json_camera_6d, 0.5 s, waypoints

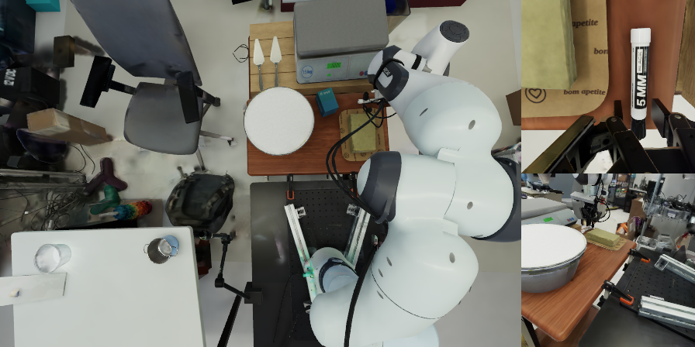R 493 -308 802, 8 9 99, -4 -99 9, 34. Camera 844, -8 -8 -99
{"arm": {"position": [0.493, -0.308, 0.802], "rotation": [-0.996, 0.052, 0.078, -0.044, -0.995, 0.094], "gripper": 0.034}}

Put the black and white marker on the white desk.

{"arm": {"position": [0.495, -0.310, 0.818], "rotation": [-0.996, 0.060, 0.073, -0.054, -0.994, 0.091], "gripper": 0.034}}
